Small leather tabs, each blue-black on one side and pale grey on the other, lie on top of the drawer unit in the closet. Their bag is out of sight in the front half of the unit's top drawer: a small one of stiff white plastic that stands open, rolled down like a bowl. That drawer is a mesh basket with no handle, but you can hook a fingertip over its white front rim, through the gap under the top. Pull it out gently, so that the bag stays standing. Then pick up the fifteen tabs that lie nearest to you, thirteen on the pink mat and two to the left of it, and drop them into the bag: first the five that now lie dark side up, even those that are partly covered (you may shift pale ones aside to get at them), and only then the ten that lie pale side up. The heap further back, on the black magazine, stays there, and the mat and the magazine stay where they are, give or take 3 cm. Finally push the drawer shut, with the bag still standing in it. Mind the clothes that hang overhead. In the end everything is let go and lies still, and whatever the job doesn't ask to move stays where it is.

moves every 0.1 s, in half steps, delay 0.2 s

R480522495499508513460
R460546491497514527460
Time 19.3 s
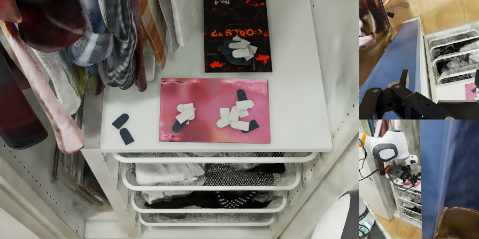C564 R567654277504599513404500526089e494554178

R423586485494528552460
R395618479490538570460
R379632480485542577460
R377636481483542576460
R380628489484538570460
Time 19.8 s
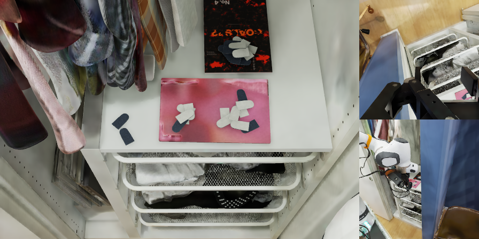C564 R556666275481597512410478538053e499552182

R386620494487532562460
R396608506497522551470
R404602513503516541479
R416594525514510526489
R422590531521504516500
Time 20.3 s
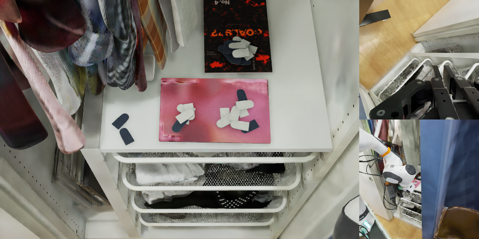C564 R532687274444581514438447557007e513548201

R433580542531498503500
R440574550539494496500
R452566562549490485500
R461562572553486476500
R473560584557482467500
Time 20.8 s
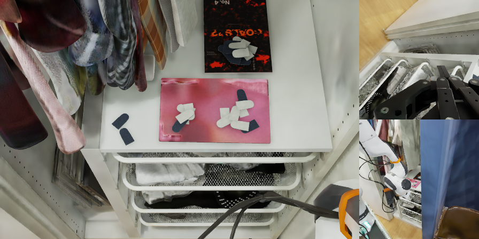C564 R515701283435570529445430547000e517549224

R481558595560480459500
R494558609564478452500
R503558618563476448500
R512560628561474442500
R515560636562472440500
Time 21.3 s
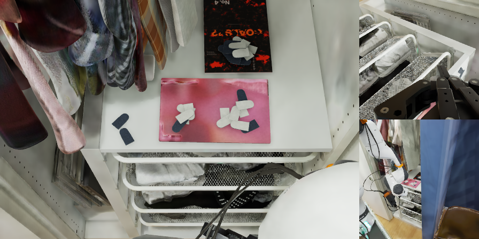C564 R509709301445567551428432512000e513554242

R518560629554474443500
R520558621549476445500
R520550597539482454500
R519542579531486461500
R514528550520490476500
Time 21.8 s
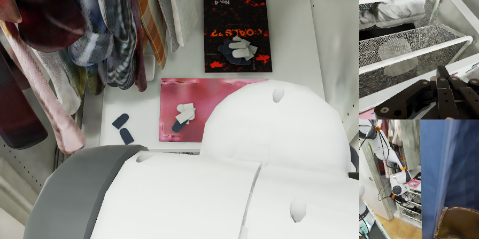C564 R510717324459562567410461480000e508564259

R509516528511494485500
R507506514506498492500
R505500509505500494500
R504498506504500495500
R502498505
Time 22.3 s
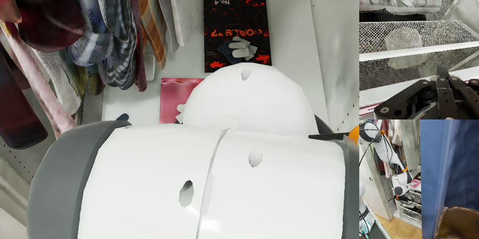C564 R512722332462560570407474472000e506569266

hold
hold
hold
hold
hold
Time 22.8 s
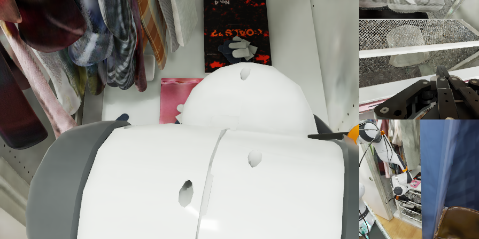C564 R512721332463560571407476472000e506570266

hold
R498510510
R495520522
R490534537
R487548549
R483558556
R483564561e466568555
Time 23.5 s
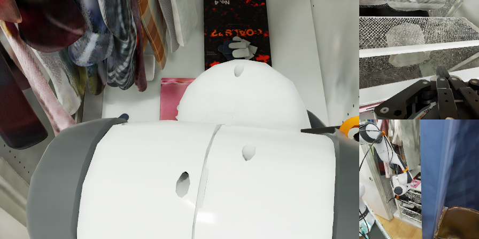C564 R511723336464559572407477472000e505572268

R485560557e466566550
R488556551
R493546541
R500534535
R503522523
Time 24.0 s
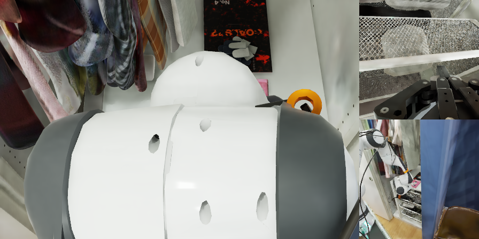C564 R507732345463559572407478471000e501580275

R503514512498504504500
R502508496498504505500
R500504485498504505500e484504501
R500502476e481500498
R501500470
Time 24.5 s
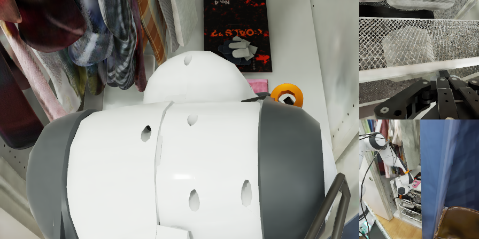C564 R507735348464559572407478471000e500584278

R501500454489502504500
R501504439480502504500
R502506418470502504500
R502508400460500501500
R501508382452500500500
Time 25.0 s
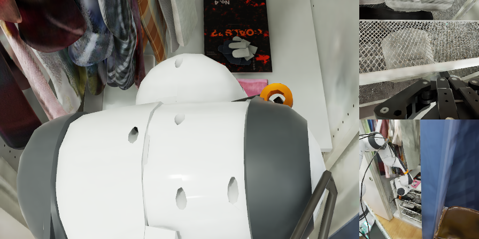C564 R507735346464559572407477472000e498584278

R501510373447500500500
R500508368447500500500
R501508367447500500500
R503506367447500500500
R502502369447502500500
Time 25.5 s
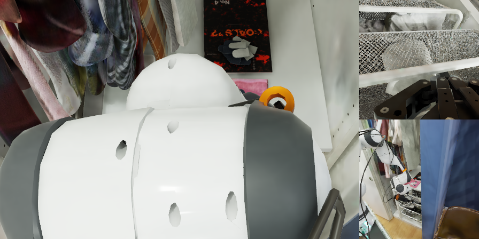C564 R507737331463574556407470478000e497579274

R503500372448502498500
R502498374451502497500
R503496383455502497500
R503494392457502498500
R504492409466502498500
